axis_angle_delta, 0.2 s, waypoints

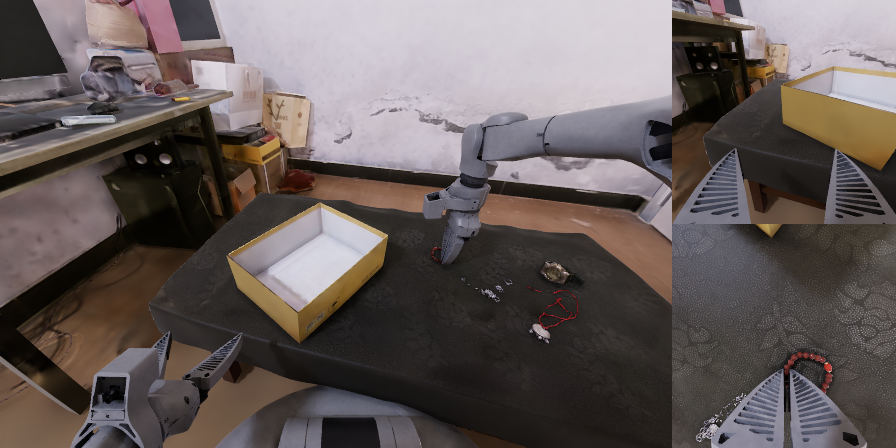R 602 -286 17, 0 0 -100, 100 -4 0, 4. L 323 265 74, 91 1 -41, 0 -100 -2, 119. Base. Camera 42 24 538, 81 0 -58, 0 -100 0

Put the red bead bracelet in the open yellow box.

right position: -0.2 -0.1 0.9; rotation: -0.10 0.95 -0.29 0.6; gripper: 0.0
left position: 0.0 0.0 0.0; gripper: 11.9
base: 0.0 0.0 0.0
